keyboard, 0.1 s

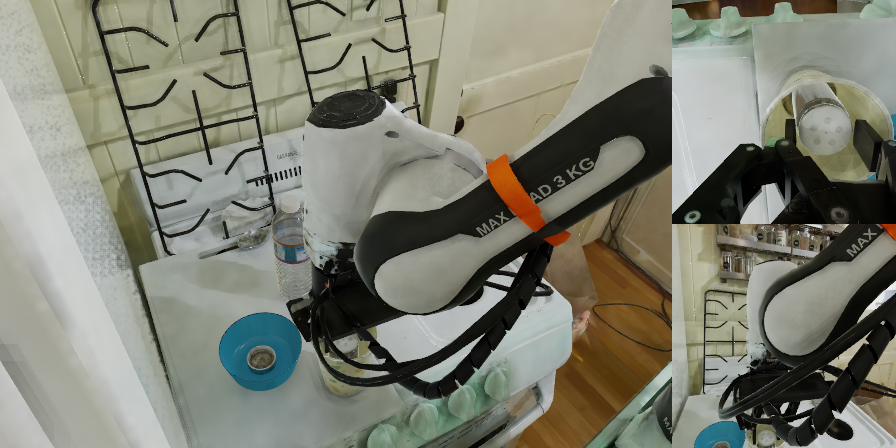R 6 569 408, 0 100 1, -92 0 -39, 47. Camera 681, 0 67 74, 100 0 0

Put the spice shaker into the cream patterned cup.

> r9
